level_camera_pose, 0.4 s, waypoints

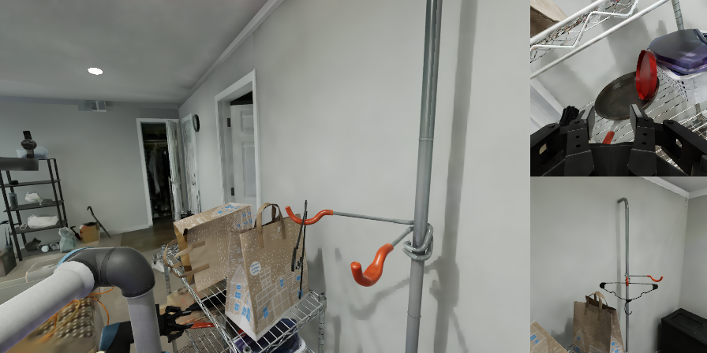R -355 738 852, 79 27 56, 41 46 -79, 40. Camera 525, 0 15 99, 100 3 0
R411684463579527556541546421040

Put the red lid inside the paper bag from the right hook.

R432705460582528550533548419040
